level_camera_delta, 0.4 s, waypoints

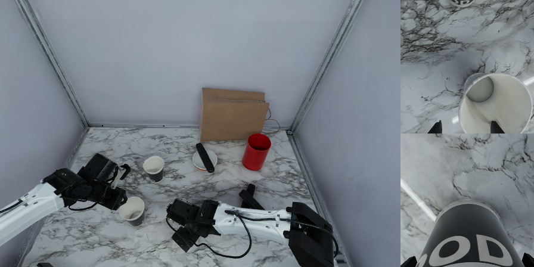R -23 790 260, -23 96 19, 63 -1 78, 86. L -266 702 339, 22 93 29, 91 -9 -41, 42. Camera 853, 2 73 68, 100 -2 0

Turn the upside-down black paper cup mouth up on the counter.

R490458510505508511485 L538454494457475453552
